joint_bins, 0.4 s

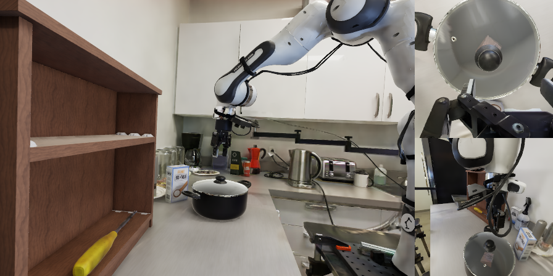R joints -13 18 -21 -109 10 128 -19, 535 -330 239, 5 2 -100, 33 94 3, 87. Camera 424 530 354, 19 -98 -4, -98 -20 5

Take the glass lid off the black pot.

126 130 128 132 128 126 123 255
